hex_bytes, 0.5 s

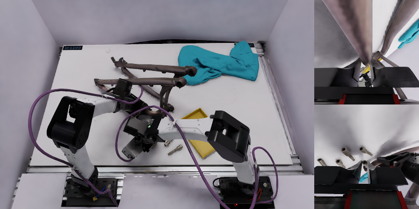R -46 908 397, -18 93 31, -72 -34 61, 18. L -67 924 510, 44 83 34, 52 -54 66, 28. Camera 953, -2 86 51, 100 2 0

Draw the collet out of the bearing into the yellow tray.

7F57EC78E8007F57FFFFF800800800800800800FFF
